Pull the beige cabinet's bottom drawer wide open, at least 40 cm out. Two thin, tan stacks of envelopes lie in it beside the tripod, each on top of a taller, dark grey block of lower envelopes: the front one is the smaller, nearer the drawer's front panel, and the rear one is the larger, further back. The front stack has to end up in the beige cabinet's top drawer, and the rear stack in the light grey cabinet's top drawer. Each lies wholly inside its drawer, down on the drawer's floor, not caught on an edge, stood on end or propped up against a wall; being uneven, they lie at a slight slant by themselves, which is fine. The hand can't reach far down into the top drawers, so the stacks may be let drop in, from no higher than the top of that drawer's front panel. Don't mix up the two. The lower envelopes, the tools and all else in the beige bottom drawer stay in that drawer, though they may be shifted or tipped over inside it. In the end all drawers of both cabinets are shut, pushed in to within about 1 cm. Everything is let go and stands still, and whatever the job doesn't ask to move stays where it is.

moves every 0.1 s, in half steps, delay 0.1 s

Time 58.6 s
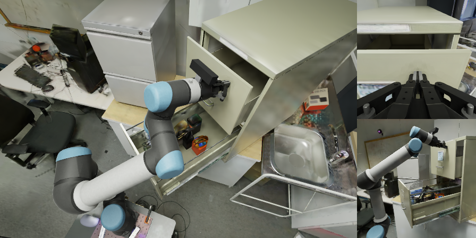C555 R543613367578534553556500417001

R530500520
R530500520
R528500519
R525500517
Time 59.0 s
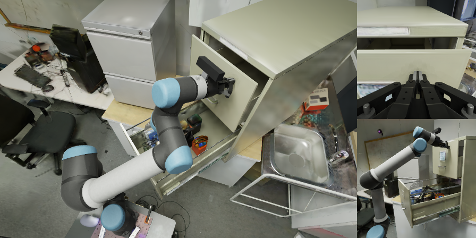C555 R548613370578534553556500417001

R523500516
R521500515
R520500514
R519500511
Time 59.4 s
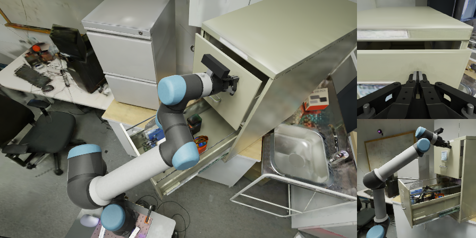C555 R552613372578534553556500417001

R517502510
R515502509
R514502511
R514502511
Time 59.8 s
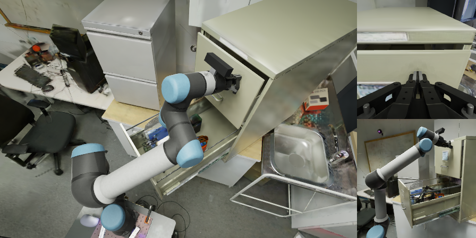C555 R554612374578534553556500417001

R513502510
R509502505
R507502504
R508502507
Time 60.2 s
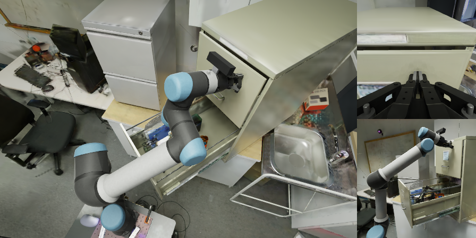C555 R555612375578534553556500417001

R509502508
R510502506
R509502505
R506502506
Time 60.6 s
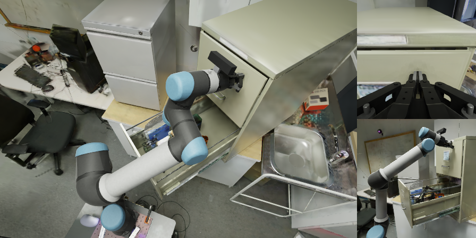C555 R557612376578534553556500417001

R506502506
R507502504
R509502505
R508502507
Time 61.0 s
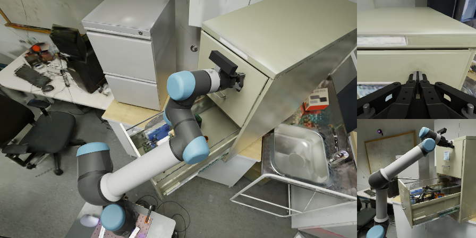C555 R557612376578534553556500417001

R508502507
R506502506
R506504506
R506504506
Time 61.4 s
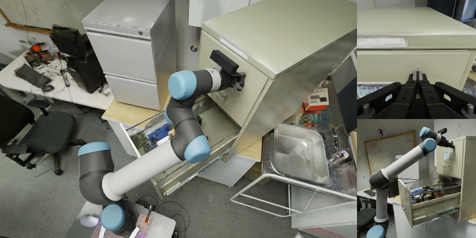C555 R558612377578534552556500417001

R506502506
R507502504
R505504503
R503504502
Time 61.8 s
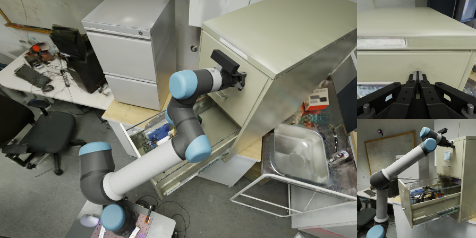C555 R559612377578534552556500417001

R502504504
R503504502
R503504502
R502504501
R501504503
R493496503504498505514
R485490502509496508512
R471478501519492516537
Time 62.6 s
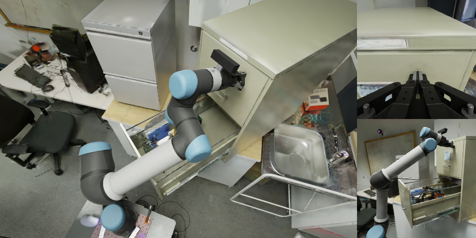C555 R557612378577535554557504418012

R461472500523492521527
R450462498528492524540
R446460496528492524540
R454462496525492520540
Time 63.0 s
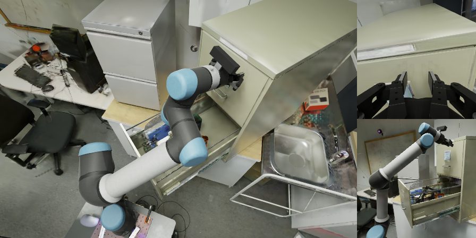C555 R550607378568535564559525423047

R460466497520492517537
R476478497511496509526
R486486496505500503515
R496494495
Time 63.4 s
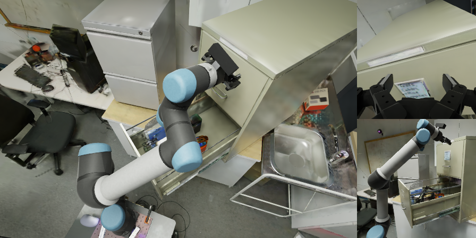C555 R545603378563535569559536428084

R495494497
R495494497
R495496497
R497496498
